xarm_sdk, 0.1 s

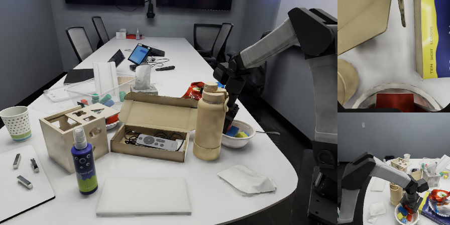R 328 -160 54, 26 5 -96, 11 -99 -2, 64. Camera 111 554 458, 51 -74 -44, -82 -58 3
arm.set_servo_cartesian([328.0, -160.2, 54.1, -178.6, -15.2, 5.9])
arm.set_gripper_position(739)

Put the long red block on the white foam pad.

arm.set_gripper_position(615)
